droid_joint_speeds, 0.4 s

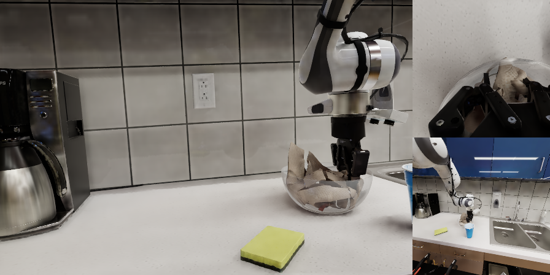R joints 1 26 -11 -118 8 144 -95, 587 -102 52, 1 -1 -100, -98 21 -1, 45. Camera 13 335 247, 98 -16 -10, -17 -98 -5

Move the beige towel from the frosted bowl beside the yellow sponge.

[0.00, -0.01, 0.00, 0.00, 0.00, 0.00, 0.00, 0.93]
